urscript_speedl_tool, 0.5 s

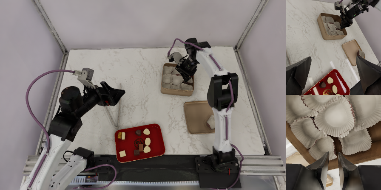R 212 894 611, -26 96 10, 54 6 84, 18. L -141 666 403, 59 20 78, 74 -53 -42, 87. Camera 969, -3 87 49, 100 3 0

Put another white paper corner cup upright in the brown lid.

speedl(in_tool([-0.009, 0.002, 0.008, 0.07, 0.05, 0.00]), a=5) # right
rq_move(200) # right
speedl(in_tool([-0.001, 0.000, 0.000, 0.00, 0.00, 0.00]), a=5) # left
rq_move(0) # left
